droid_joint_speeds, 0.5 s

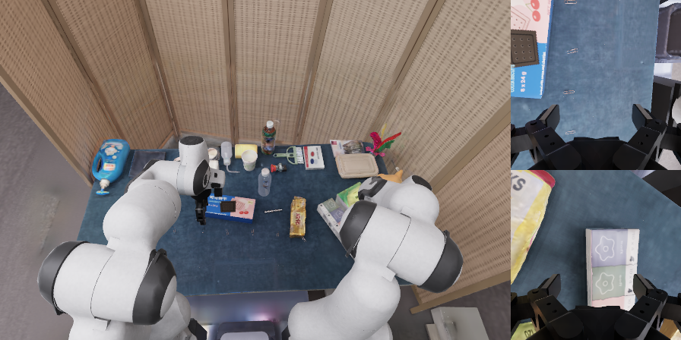R joints -9 9 -26 -140 14 135 60, 361 -490 98, -11 20 -97, -48 85 23, 85. L joints 27 -9 -39 -140 -10 118 38, 391 147 199, -26 -2 -97, -97 -3 26, 85. Camera -89 -22 1199, 56 -2 -83, 0 -100 2

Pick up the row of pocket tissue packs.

[0.02, 0.00, -0.01, -0.01, -0.01, 0.01, 0.01, 0.00, 0.00, 0.01, 0.00, 0.00, -0.01, 0.01, 0.01, 0.00]
